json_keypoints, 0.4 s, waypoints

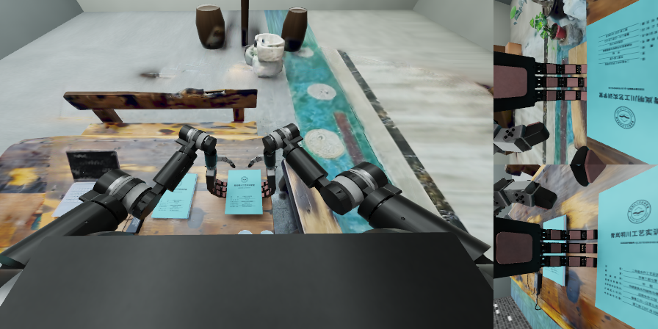R 565 -22 188, 76 25 -61, -65 23 -72, 117, tips -37 84 167, 83 204 220, 75 235 198, 79 252 164. L 565 78 185, 77 -30 -56, 62 19 76, 118, tips -32 -92 165, 66 -215 208, 62 -237 179, 59 -260 150. Base. Camera 112 2 962, 55 0 -84, -1 -100 0
{"right": {"points": [473.9, -51.9, 261.0, 609.4, -37.8, 237.9, 520.0, -6.7, 138.9], "thumb": [-37.2, 84.5, 166.6], "index": [82.8, 203.8, 220.0], "middle": [75.4, 234.7, 198.3], "ring": [78.5, 251.7, 163.8]}, "left": {"points": [472.1, 114.1, 252.0, 607.7, 91.3, 237.1, 522.1, 65.6, 132.5], "thumb": [-32.1, -91.6, 164.9], "index": [66.4, -215.0, 207.7], "middle": [62.4, -237.3, 178.9], "ring": [58.5, -259.7, 150.1]}, "base": [0.0, 0.0, 0.000]}

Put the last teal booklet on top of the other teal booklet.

{"right": {"points": [473.7, -52.1, 261.0, 609.1, -38.0, 237.8, 519.9, -7.0, 138.9], "thumb": [-37.1, 84.8, 166.1], "index": [82.1, 204.2, 220.4], "middle": [75.1, 234.8, 198.5], "ring": [77.8, 252.0, 164.2]}, "left": {"points": [472.0, 113.9, 252.0, 607.6, 91.4, 237.0, 522.1, 65.5, 132.6], "thumb": [-32.4, -91.7, 164.4], "index": [66.2, -215.0, 207.8], "middle": [62.1, -237.2, 178.8], "ring": [58.1, -259.8, 150.2]}, "base": [-0.3, 20.5, 0.000]}
